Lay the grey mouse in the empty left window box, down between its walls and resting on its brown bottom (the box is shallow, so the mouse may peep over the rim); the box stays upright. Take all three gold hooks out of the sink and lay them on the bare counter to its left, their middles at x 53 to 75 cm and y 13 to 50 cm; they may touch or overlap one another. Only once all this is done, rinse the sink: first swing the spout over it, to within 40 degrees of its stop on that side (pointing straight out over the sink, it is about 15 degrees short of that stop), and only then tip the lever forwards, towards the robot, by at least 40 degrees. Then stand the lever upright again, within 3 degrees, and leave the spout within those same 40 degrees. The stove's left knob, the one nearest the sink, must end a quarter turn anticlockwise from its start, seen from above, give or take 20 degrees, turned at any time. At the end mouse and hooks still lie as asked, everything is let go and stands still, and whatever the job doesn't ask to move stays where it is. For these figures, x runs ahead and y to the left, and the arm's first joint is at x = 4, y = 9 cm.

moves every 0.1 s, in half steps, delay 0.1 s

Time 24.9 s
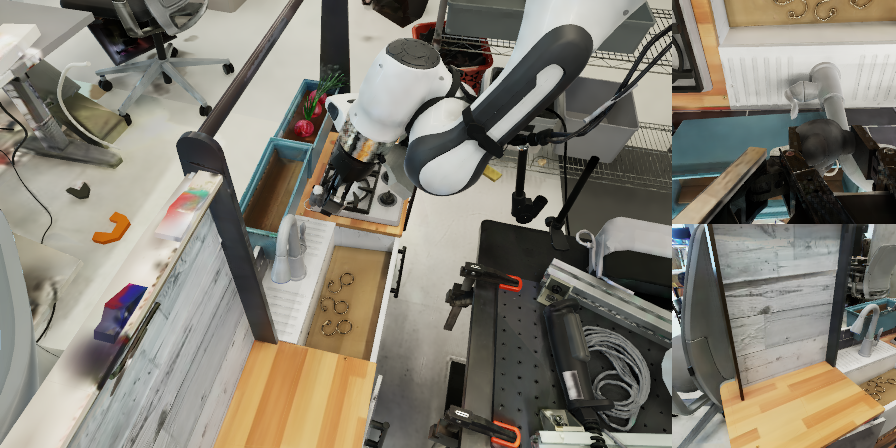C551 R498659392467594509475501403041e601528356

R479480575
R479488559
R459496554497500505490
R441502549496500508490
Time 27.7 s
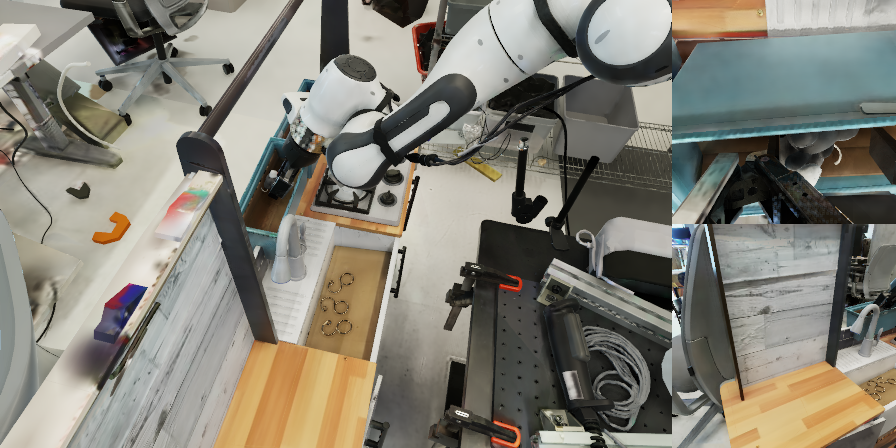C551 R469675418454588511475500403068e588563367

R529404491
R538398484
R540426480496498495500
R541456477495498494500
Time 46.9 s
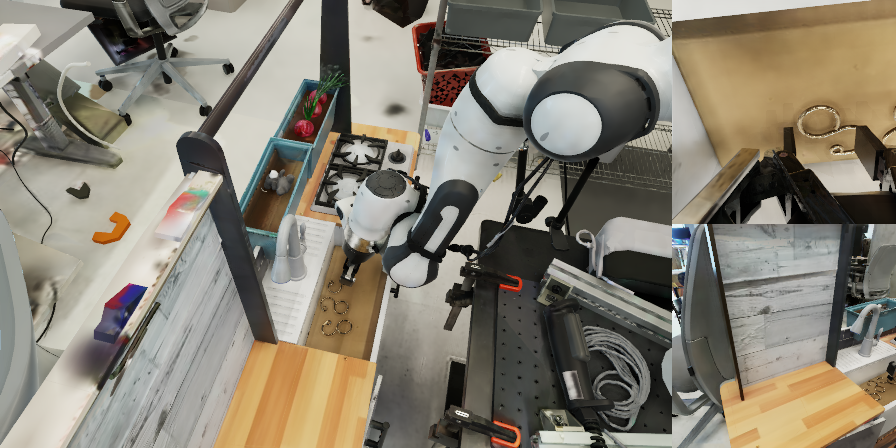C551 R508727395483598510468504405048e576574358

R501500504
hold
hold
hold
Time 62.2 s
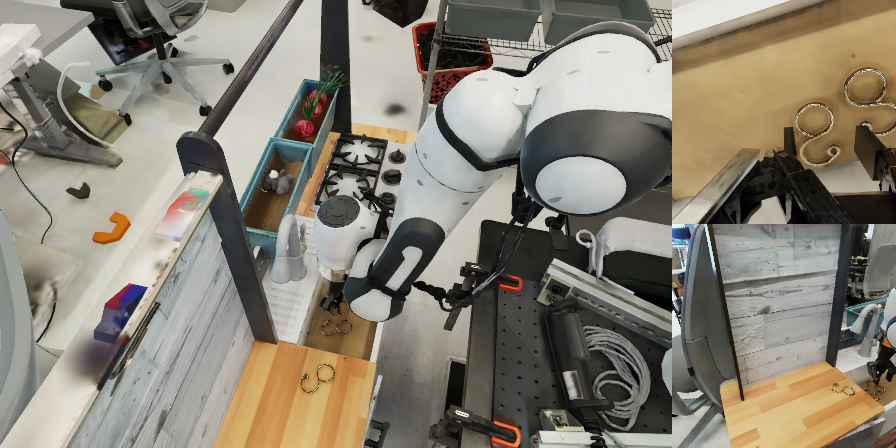C551 R504724374502600509452509413048e564568337

R498520501
R500522503
R500518503494502499500
R498512501494502499500
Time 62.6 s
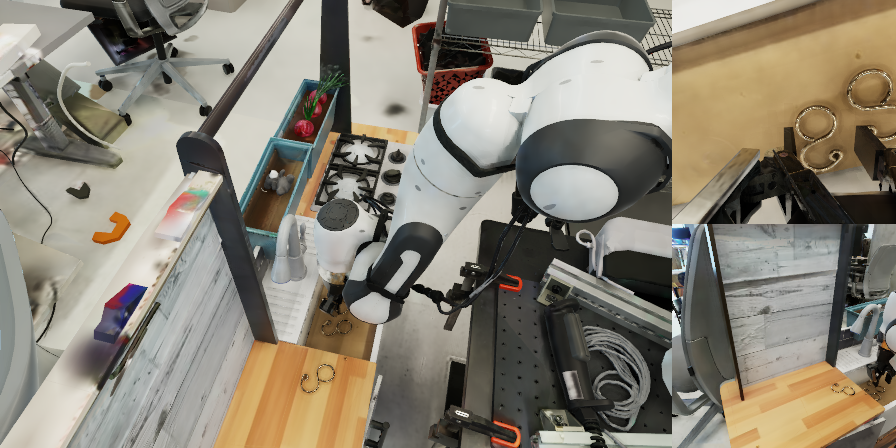C551 R504727375502600509452509413048e564570338

R498506501
hold
hold
hold
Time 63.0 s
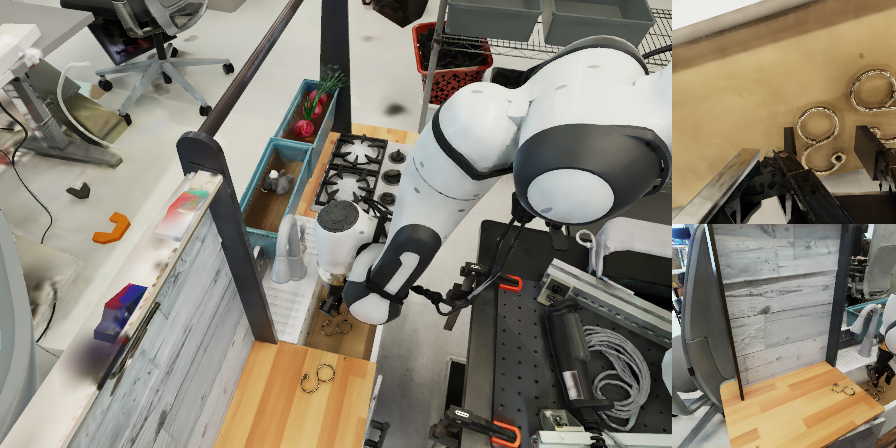C551 R504728375502600509452509413048e564572338

hold
hold
hold
hold
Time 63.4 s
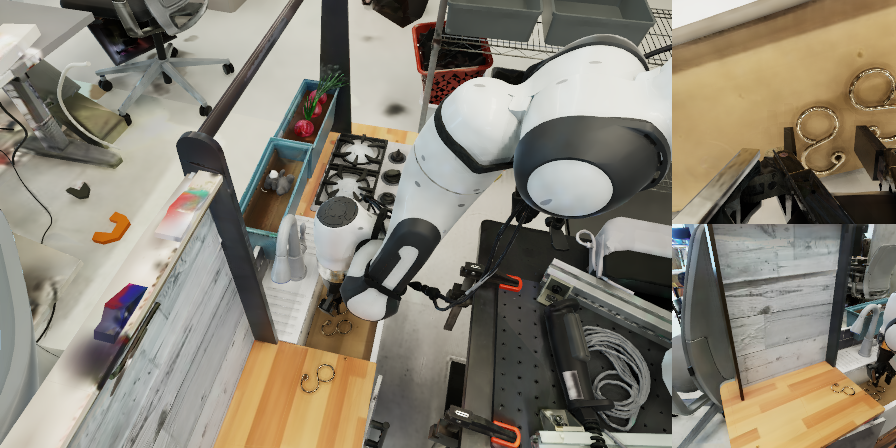C551 R504728375503600507451507413048e565572340

hold
hold
hold
hold
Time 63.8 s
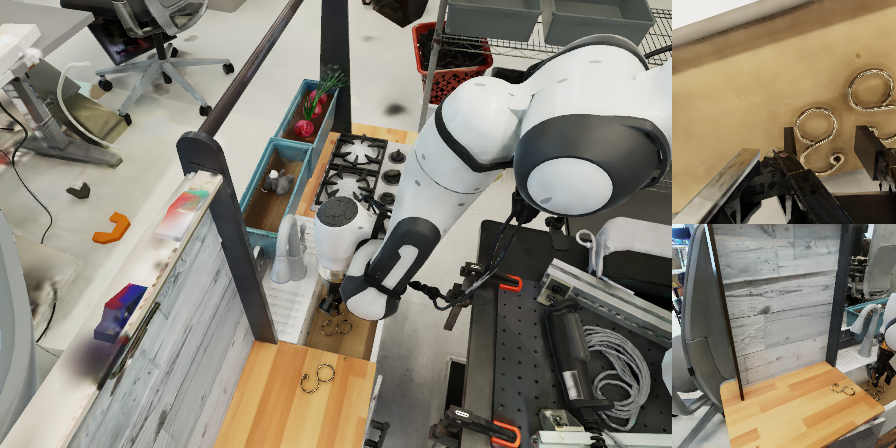C551 R504728375503600506451507413048e565572340

hold
R500510503
R501520504
R501528507
R501534507
R499532508
R499530511
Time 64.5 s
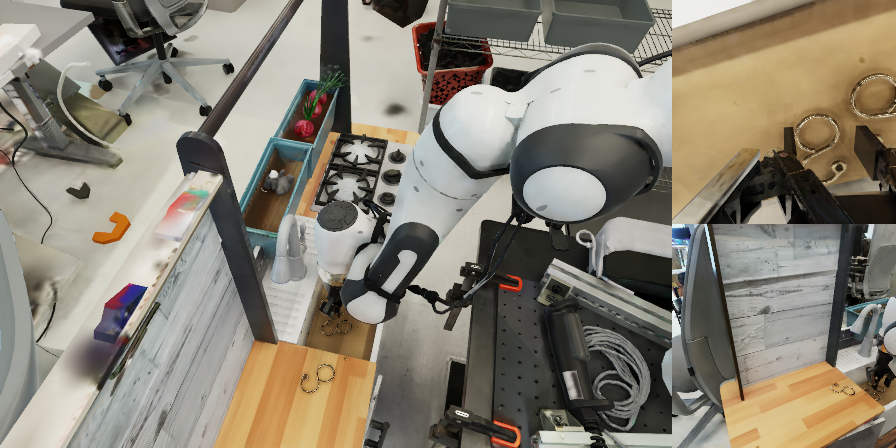C551 R504731375503600506451507413048e564575340

R499524511
R497520513
R499516511
R500516510
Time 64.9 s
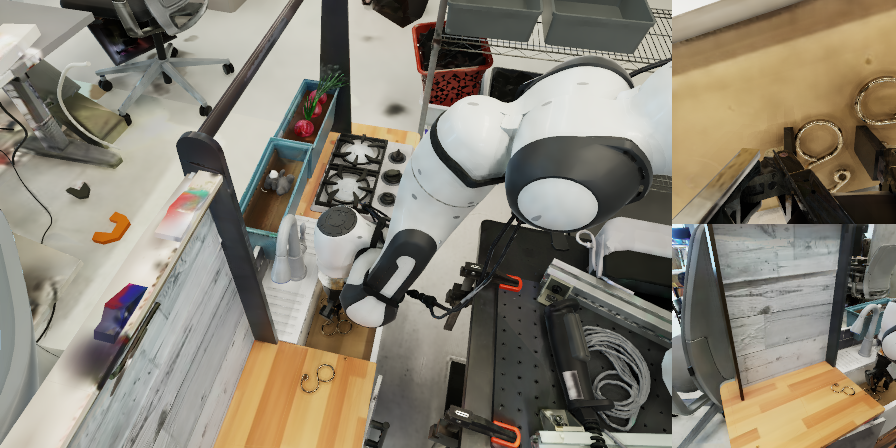C551 R504734375503600506451507413048e564578340

R503516510
R505516509
R506516508
R508516506
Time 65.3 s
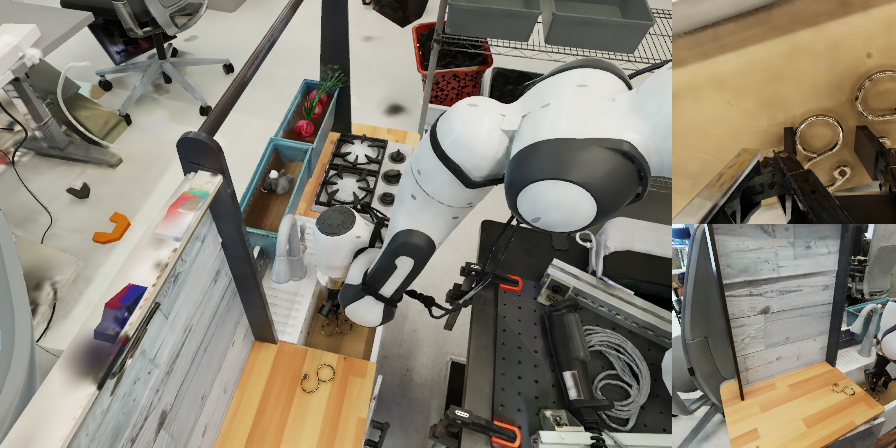C551 R503734375502600506451507413048e564578340

R508516506500500500460
R508516506500500500460
R511516507502500499460
R515518508502500499465
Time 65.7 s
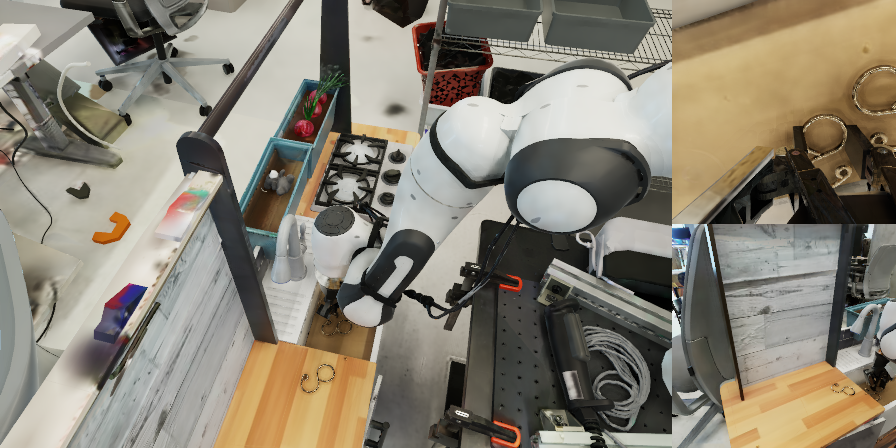C551 R502734375502600506451506413035e564579340

R515518508502500499466
R515518508502500499466
R515518508
R515518508
R515518508
R515518508
R515500506
R515482506
R514460504
R514438501
R512412498
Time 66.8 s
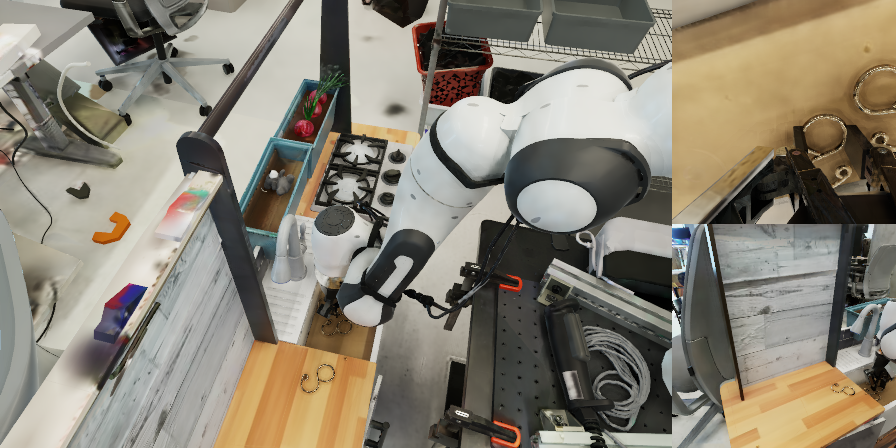C551 R502734375502600506451507413035e564578340

R511390494
R514404491
R519426489
R519452489
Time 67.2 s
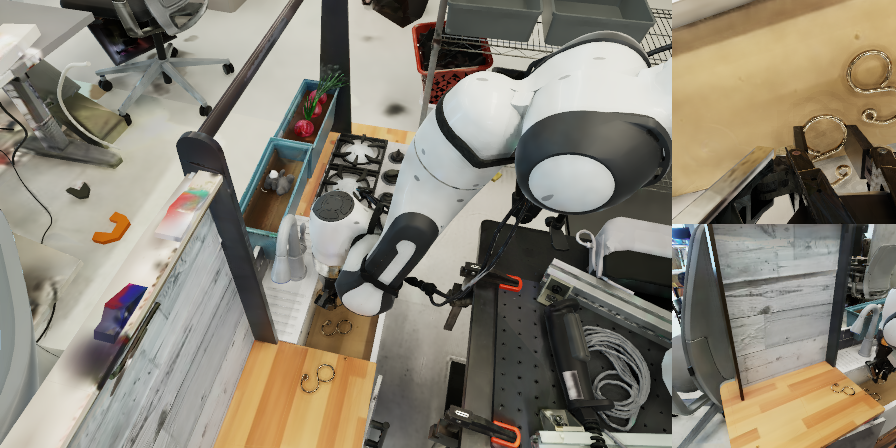C551 R501724376501600507451507413035e565571340

R519468489
R518476487
R515478490
R511478491
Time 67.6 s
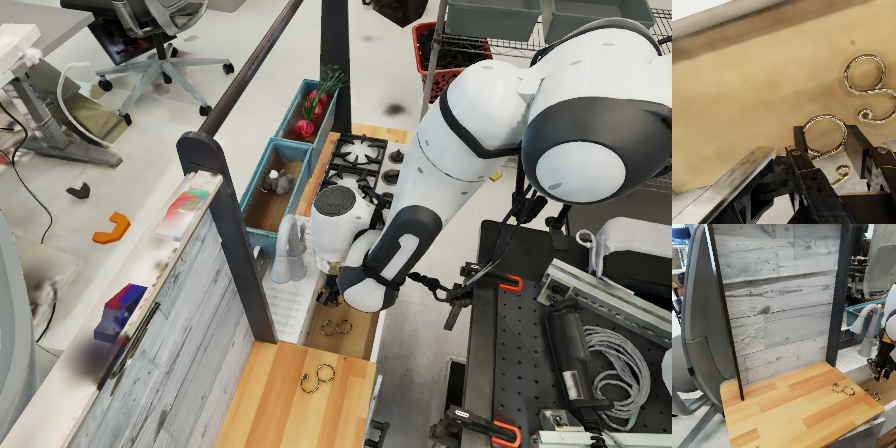C551 R503722376502600506451507413035e565567340

R508482494
R506488498
R504496502
R503502503
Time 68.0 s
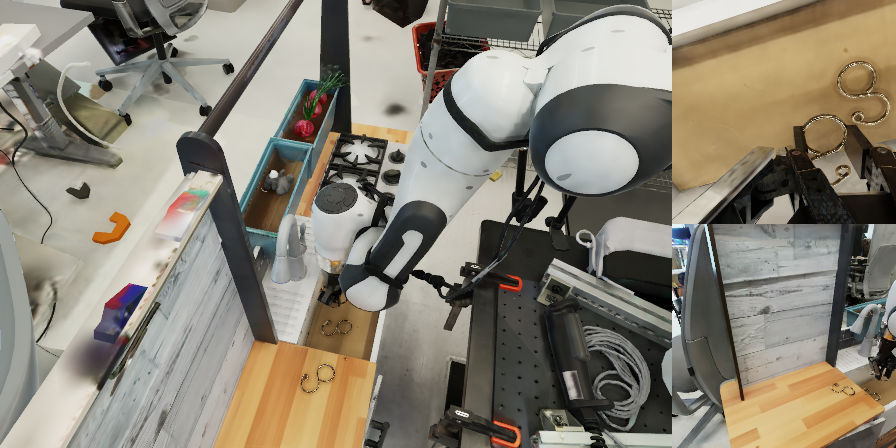C551 R504719374503600506452507413035e566564339

R500506503
R497506503
R494506502
R494506502
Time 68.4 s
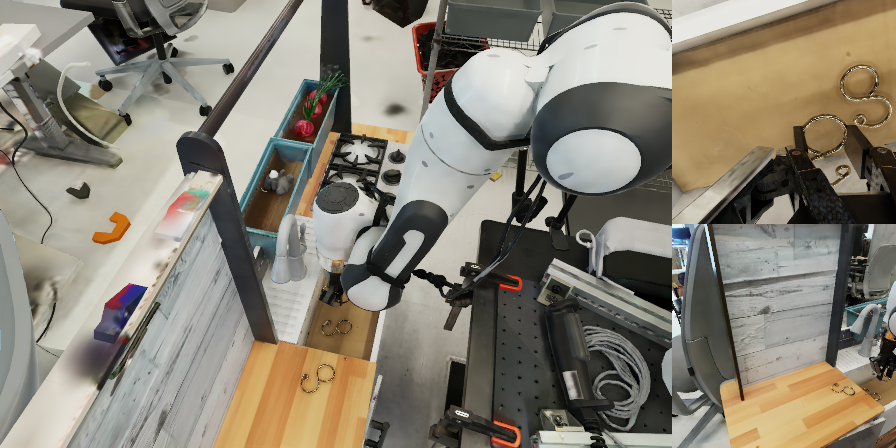C551 R504719375503600507452507413035e566563339

R494506502
R494506502
R494506502
R494506502
R494506502
R494506502
R496506501
R497504503
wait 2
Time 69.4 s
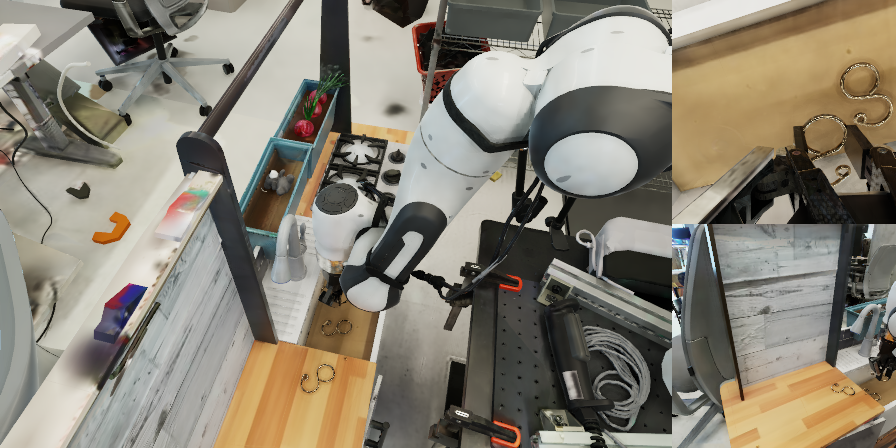C551 R504719375503600507452507413035e565564339

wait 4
R502486480
R501472463
R504448429500500503490
R506424401
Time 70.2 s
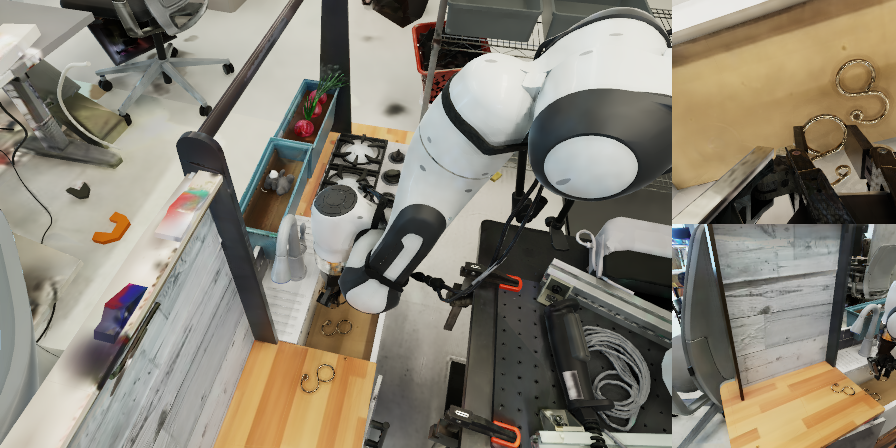C551 R502719373502600507451507413035e565563338

R513414390500500503490
R520412390
R526418400498502501490
R529430403498502501490
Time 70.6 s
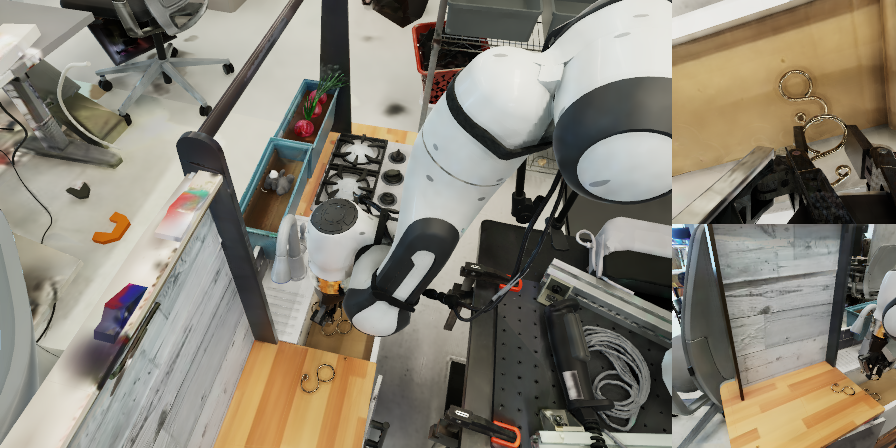C551 R500711359499600508452506413035e564555330

R529442406498502504490
R527450405
R525460401499502506490
R521468400499502506490
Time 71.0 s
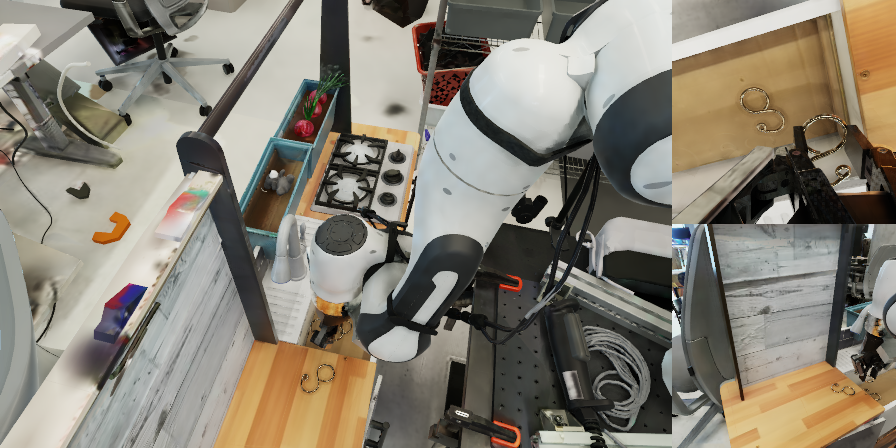C551 R500705345496600507452505413035e565548322

R518472399499502506490
R518476399499502506490
R516478401501502507490
R515480402501502507490
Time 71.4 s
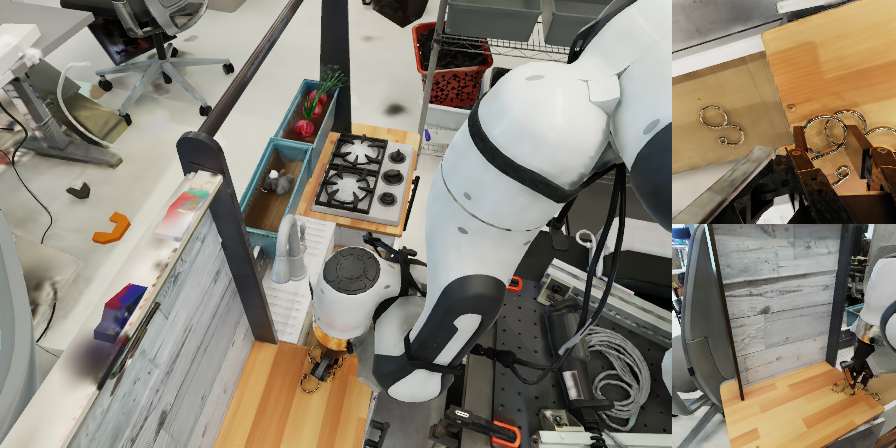C551 R500704330492599507452503413034e564546313

R513482403501502507490
R513482403499502506490
R514482416499502506490
R514502439
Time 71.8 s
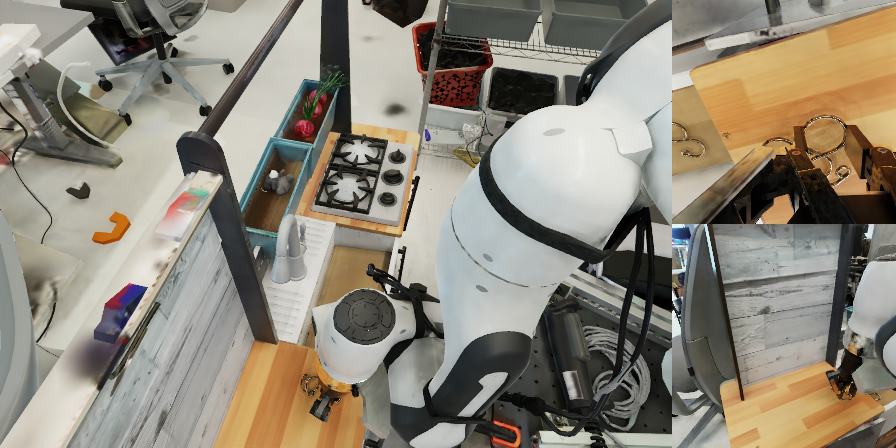C551 R499704314488599508452501412034e564546303

R515524459
R514534483
R512542495
R505532503
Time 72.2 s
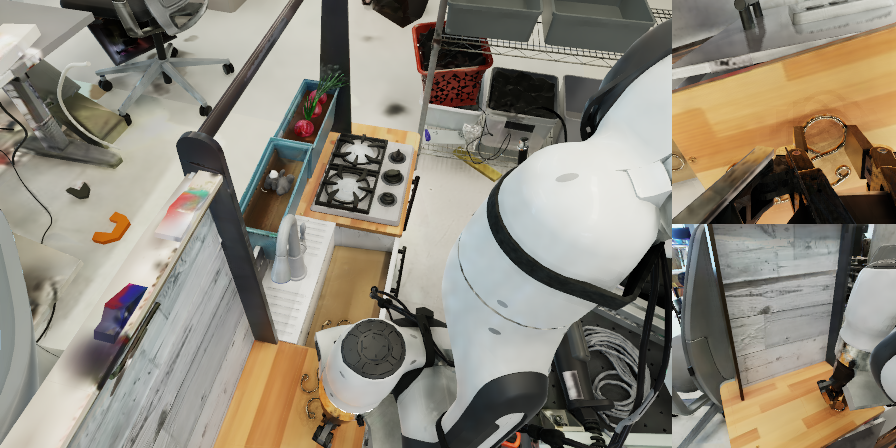C551 R500705307487599507452500412034e564546298

R501520504
R498508501
hold
R502500499500502500514
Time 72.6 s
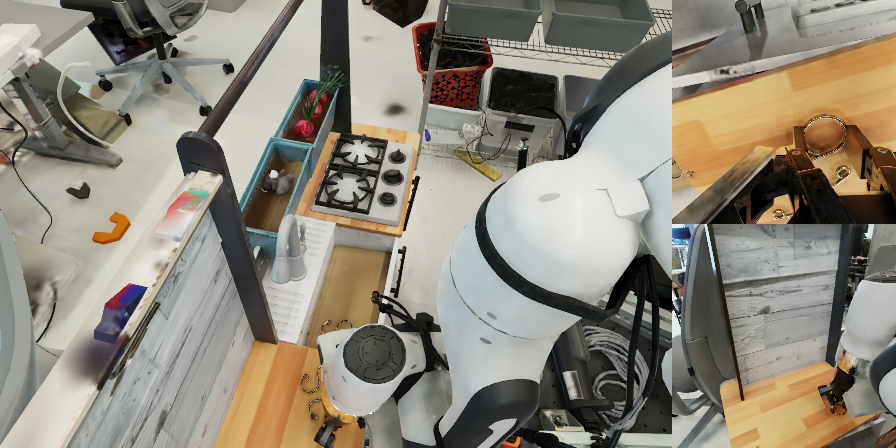C551 R500709308487599508451500413034e562550297

R503500497500500500514
R505484496500500500514
R506470498500498500507
R507446499
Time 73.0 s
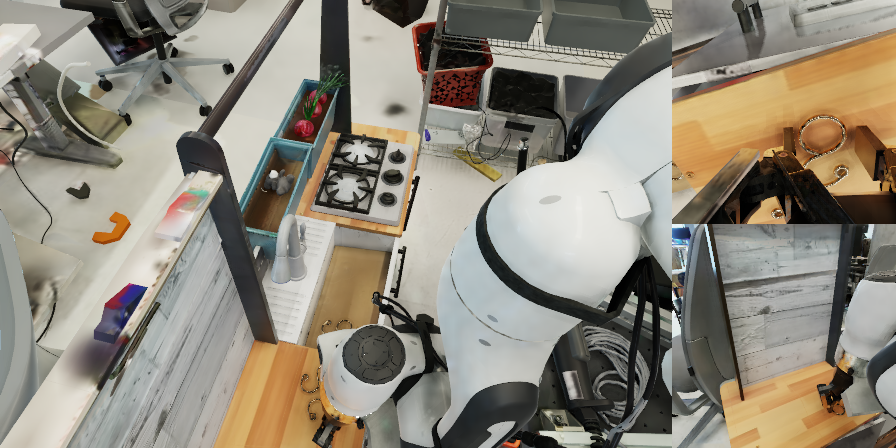C551 R500709307486599508450500414049e562549297

R510422500
R514428501
R521444501
R527464501501498494500
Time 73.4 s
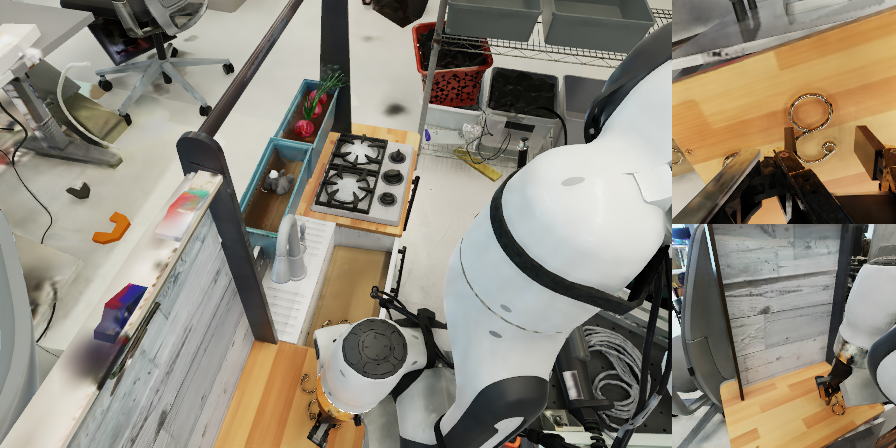C551 R498703307484598508450499414048e564546297

R528478503502498493500
R525484502502498493500
R523486502501498494500
R518484500
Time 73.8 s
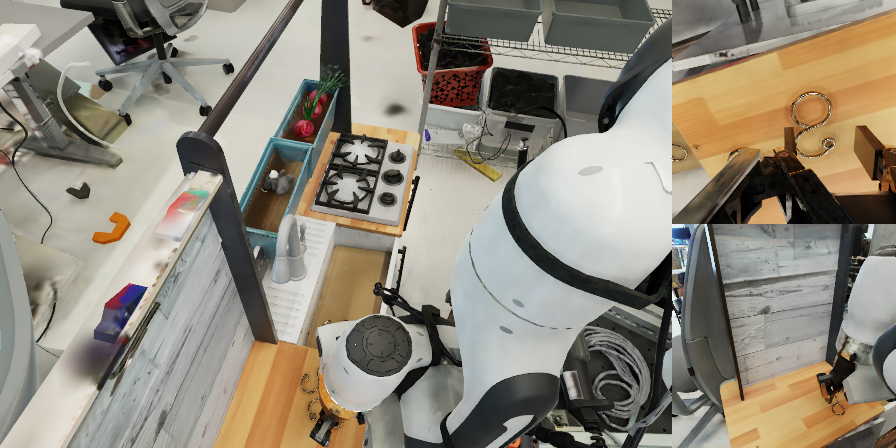C551 R499701307484598508450499413048e565543296

R513486503
R507490502
R501496502
hold
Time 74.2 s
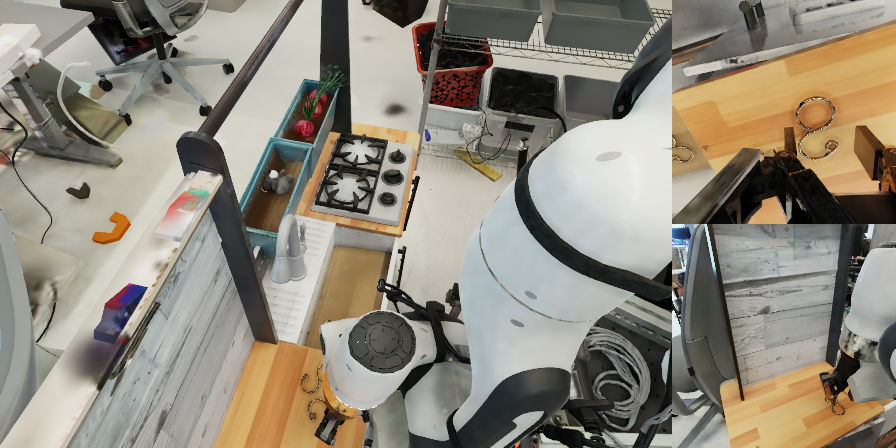C551 R501699307486599508450500413048e566541296

R498504501
R498506501
R497506500
R496506501
R496506501
R496506501
R496506501
R496506498
R496506498
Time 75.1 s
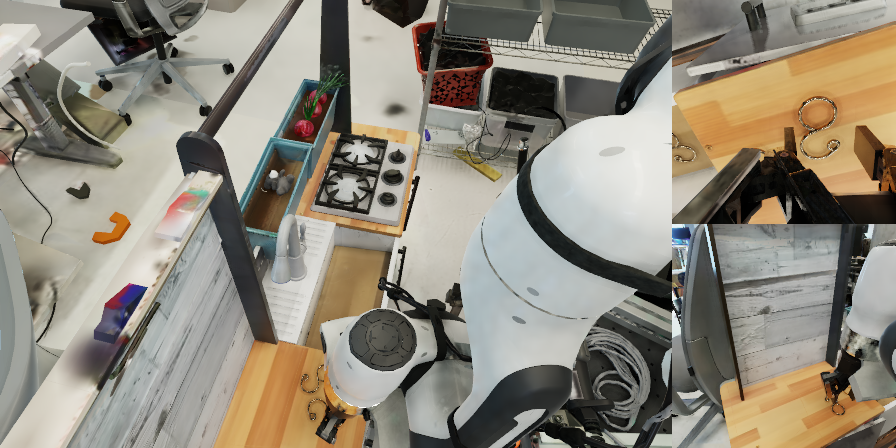C551 R502699307486599508450500413048e567540297

R496504498
R495504497
R495504497
R495502497
R496502498
hold
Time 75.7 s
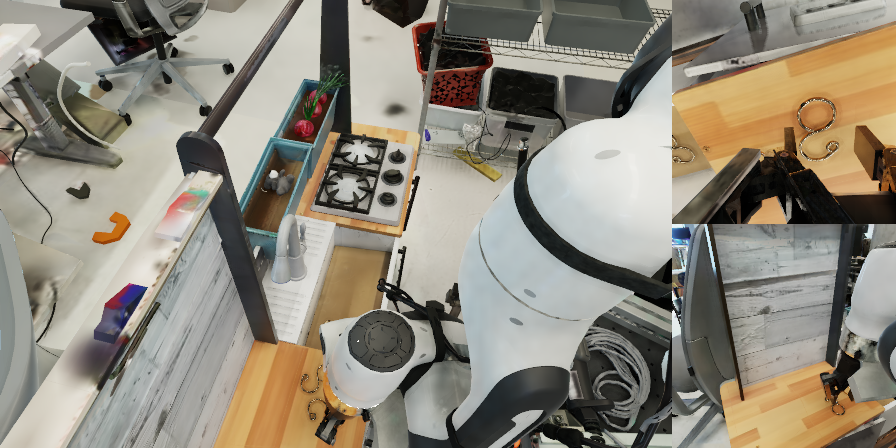C551 R501699307486599508450500413048e566541297

hold
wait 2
R500500526500496497500
R501500551499494493500
R501500580498492491500
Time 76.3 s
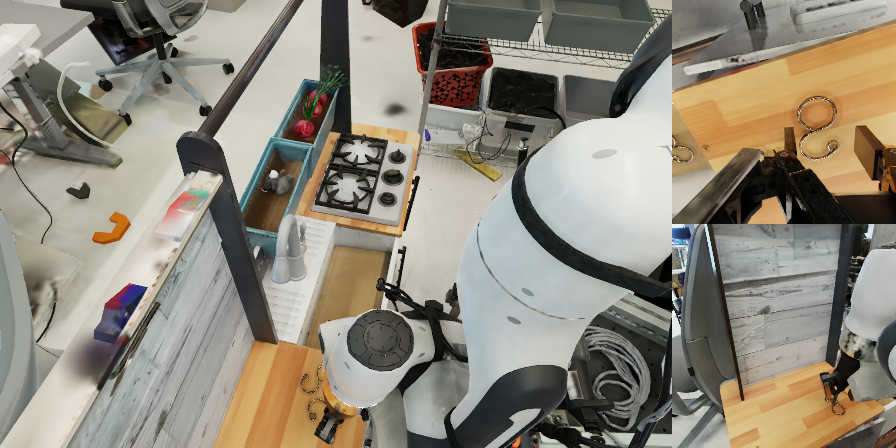C551 R501700307486599508451500413048e566541297

R502502597498490488500
R505502603498488486500
R506500576498488488500
R505502571498488488500
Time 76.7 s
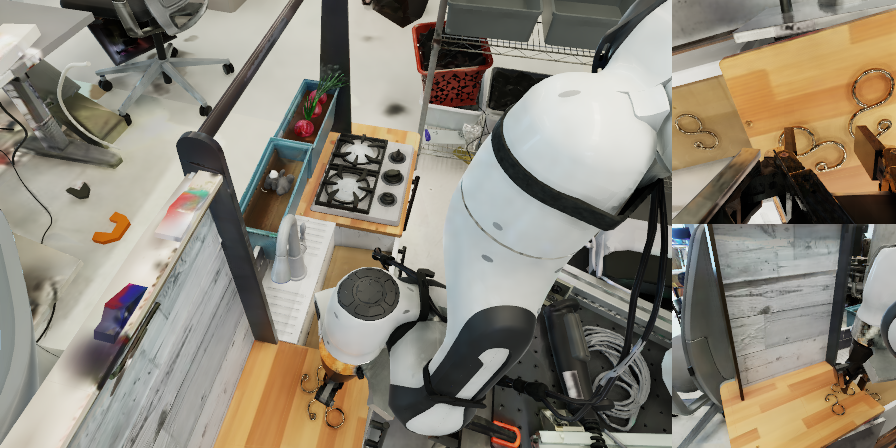C551 R501700322489599506454501411048e566541308

R506502570500486487500
R505504579500486484500
R506504567500488487500
R506516570500490487500
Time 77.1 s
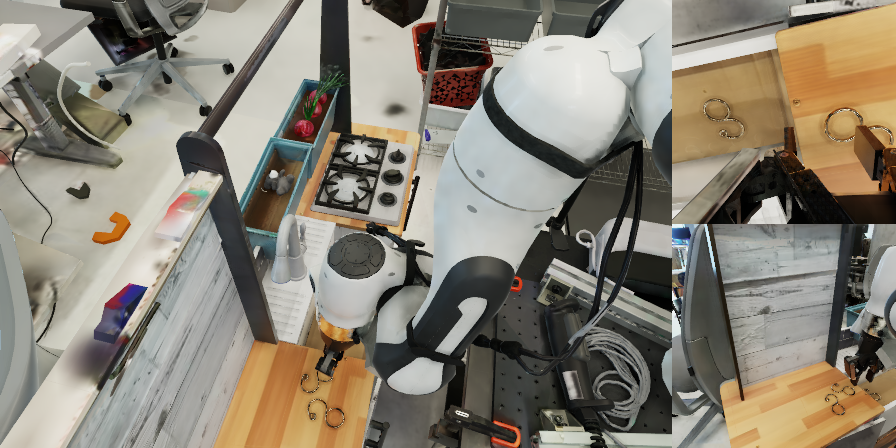C551 R501700334493600505459502409048e566542317

R509526573498488488500
R511536579500488487500
R510532565500490490500
R510546562501492492500
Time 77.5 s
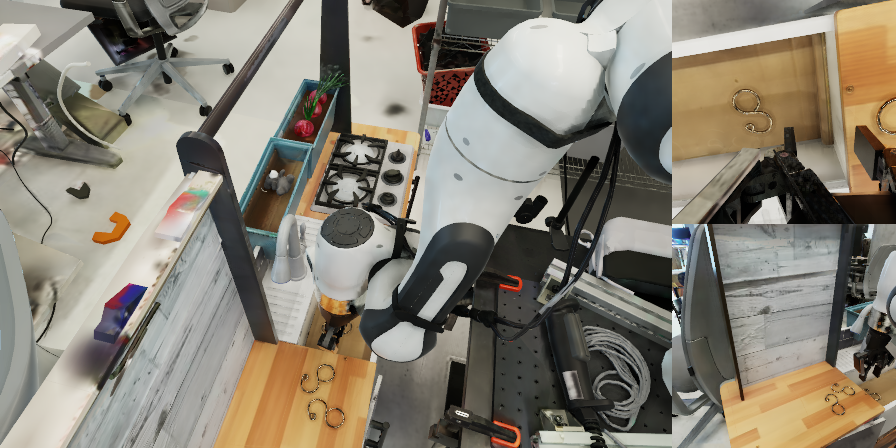C551 R502702345497600504462503407048e567545325

R512558555501492492500
R514570558501492492500
R511560545502494493500
R509562542501496494500
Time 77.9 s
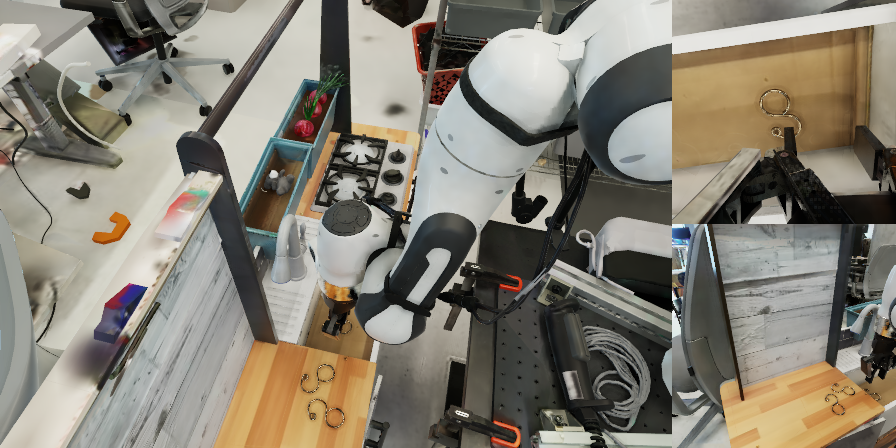C551 R504710354499600504465503407048e566551330

R505558535501496494500
R504556530502496496500
R505552527502494496500
R504546523502494496500
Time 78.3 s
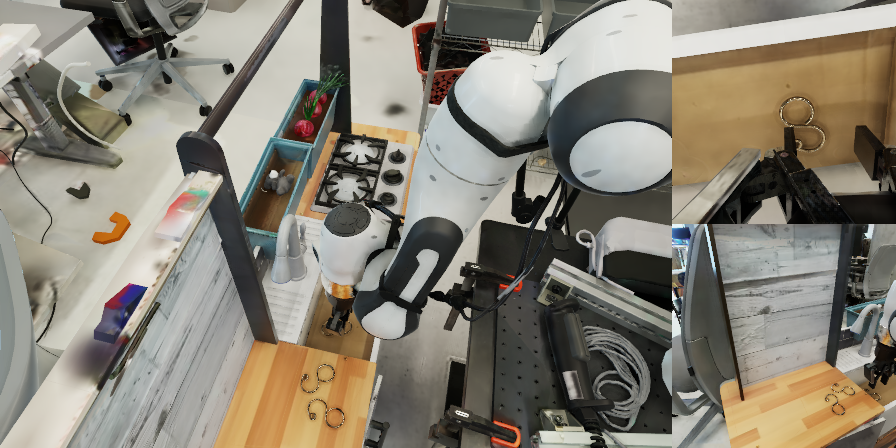C551 R506718359500600503465503406048e565559334

R501530517502496496500
R499526511
R498522507
R500522503
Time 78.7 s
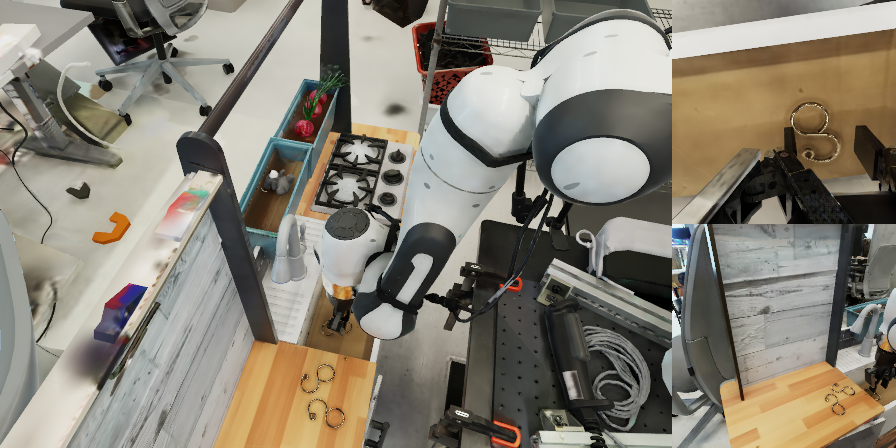C551 R506723361500600503465503406048e564564336

R500522503
R501522504
R501522504
R502518506
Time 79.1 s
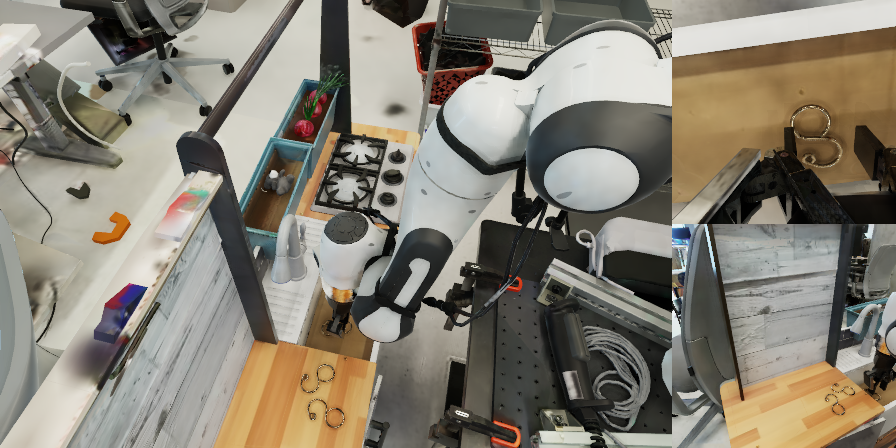C551 R506726361500600503465503406048e564566336

R503512503
R503508503
R503504503
R503502503
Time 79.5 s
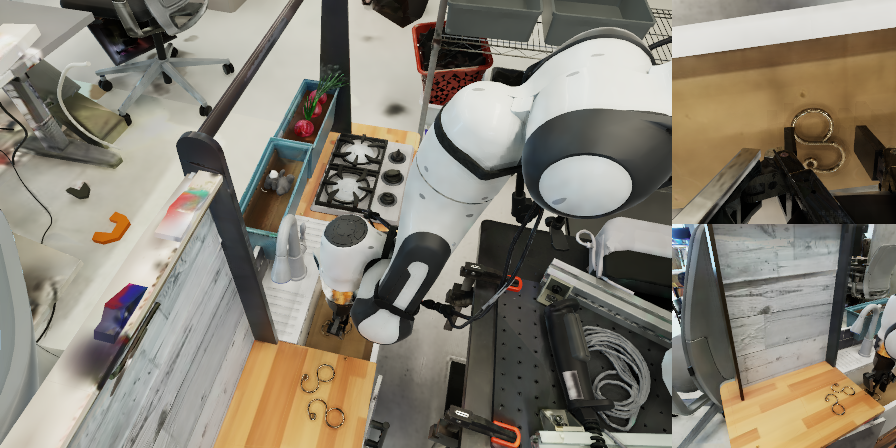C551 R506727362501600503465503406048e563568336

R503500503
R503500503
R503500503
R504500502
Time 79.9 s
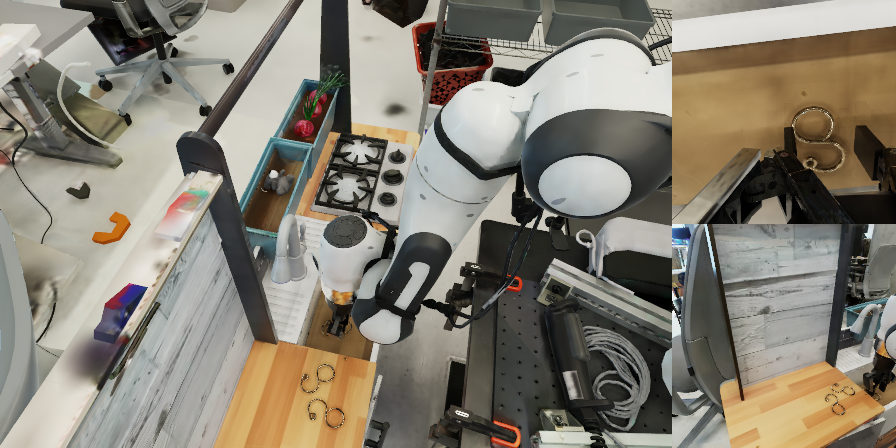C551 R506727362501600504467504406048e564568336

hold
hold
hold
hold
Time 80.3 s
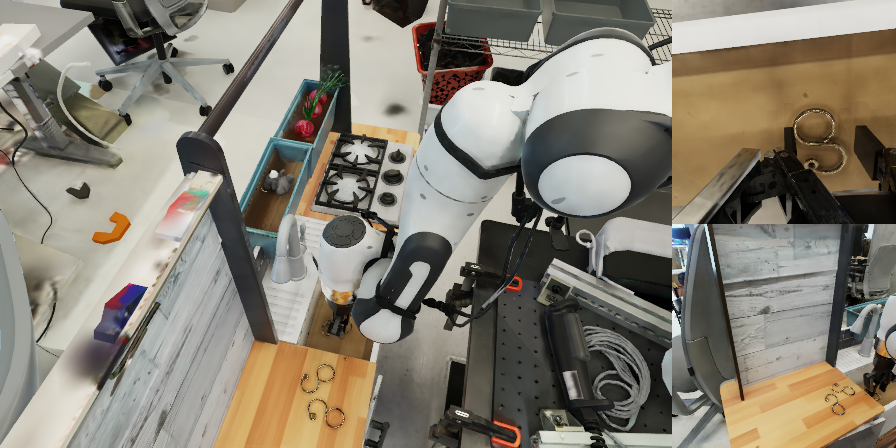C551 R506728362502600504467504406048e564568337

hold
R500510503
R499520506
R498528507
